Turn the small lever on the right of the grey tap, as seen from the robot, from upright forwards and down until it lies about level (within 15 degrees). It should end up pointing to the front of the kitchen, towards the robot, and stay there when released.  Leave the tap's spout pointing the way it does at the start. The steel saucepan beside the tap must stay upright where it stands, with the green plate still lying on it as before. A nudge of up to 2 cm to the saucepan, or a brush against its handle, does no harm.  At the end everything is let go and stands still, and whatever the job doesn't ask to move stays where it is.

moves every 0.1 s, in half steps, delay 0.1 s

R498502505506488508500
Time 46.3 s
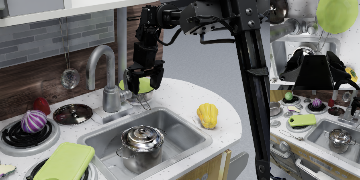C528 R510585408492600500419493441051

R491504508512476517500
R486504513515472520500
R489502516513472520500
R488500518511472521500
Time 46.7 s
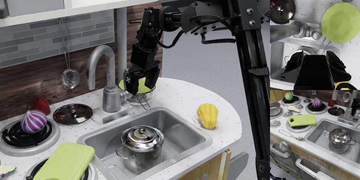C528 R508586411483598506432492427051

R485498522512472519500
R484500522511472519500
R483498525511472519500
R483498525510470518500
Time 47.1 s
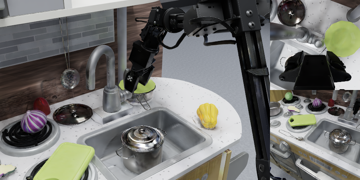C528 R505586415469595509451492413051

R482498523509468516500
R482498519506468515500
R484496514504466514500
R486498508504466514500
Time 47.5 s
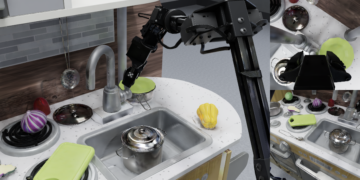C528 R502585420458590508473497404051

R486498504503466512500
R491496495502464510500
R495496489502464510500
R499496483499472507500
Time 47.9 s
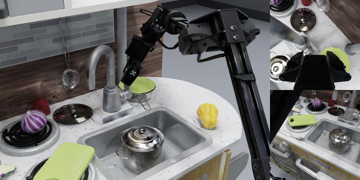C528 R500584421451587500499500400051

R501498482498480505500
R503494481500482504500
R502494480500482504500
R501490482498486505500
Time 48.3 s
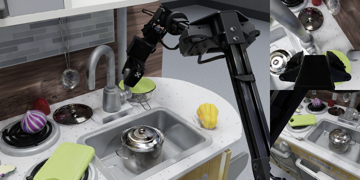C528 R501585419451587495513502401051

R499492487497494503500
R497490493
R497492493
R495490493
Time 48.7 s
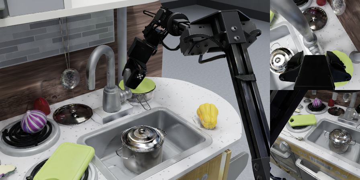C528 R501585418450587492517501401051

R497492493
R498492495
R497496497
hold
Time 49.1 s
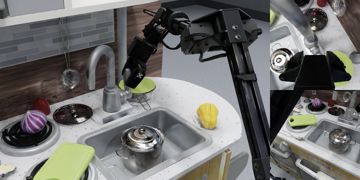C528 R501584417450586492517501402051

hold
hold
R506500489500498500500
R512500477500496500500
R517498475503494497500
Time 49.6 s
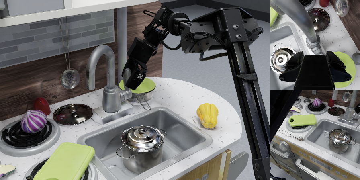C528 R501585415450586490520500402051

R523498477504494494500
R523504477506490489500
R523510477508488483500
R521514478509484481500
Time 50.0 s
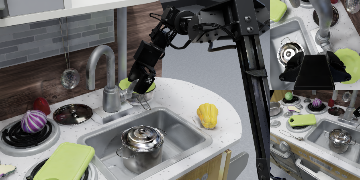C528 R506585410454588488525500403051

R518516481509484481500
R510510489507490486500
R505512491507490486500
R506514493507486486500
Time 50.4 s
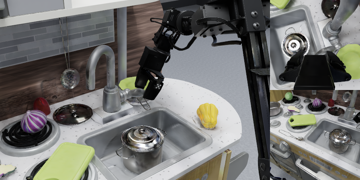C528 R511587407464592488532500405051

R503514492507486486500
R499512494504490489500
R499514494504490489500
R499516494506486489500
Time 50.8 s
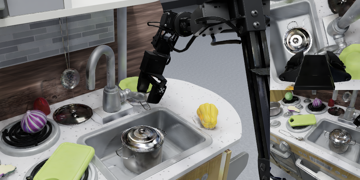C528 R512589406471595488538500408051

R499516494508486488500
R494508496505492491500
R493506499502496495500
R492502501
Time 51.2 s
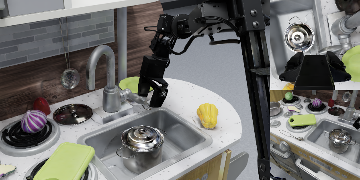C528 R513591405477597489543500410051

R494502501
R494502501
R495504498
R496502500
R496500502
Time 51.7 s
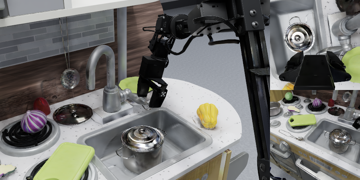C528 R513591405478597488544500410051

hold
hold
hold
hold
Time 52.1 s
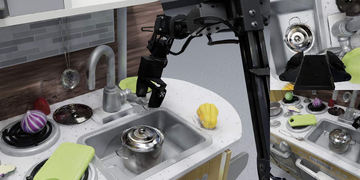C528 R513591405478597489545500411051

R506482493
R511466486
R523448468
R535440456
R537434455
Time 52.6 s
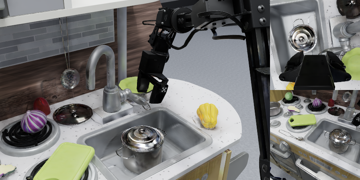C528 R513586401478597490545501411051

R536430462
R529456481
R519480494
R514496496
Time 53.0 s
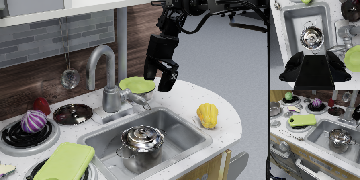C528 R517576396478597491546502411051

R511500495
R512500497
R510498498
R510500498
R506500499
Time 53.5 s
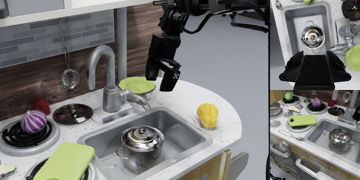C528 R518576395478597490545501411051

hold
hold
hold
hold
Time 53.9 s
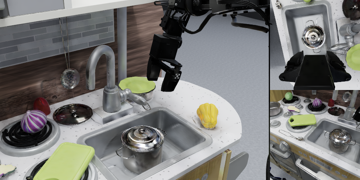C528 R518576395478597490545501411051

hold
hold
hold
hold
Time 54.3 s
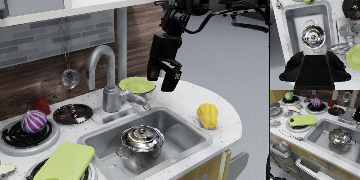C528 R518576395478597490545501411051

hold
hold
hold
hold
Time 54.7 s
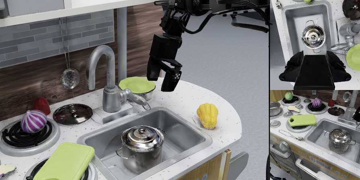C528 R518576395478597490545501411051

hold
hold
hold
hold
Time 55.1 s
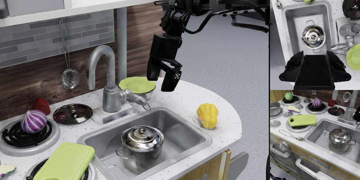C528 R518576395478597490545501411051

done
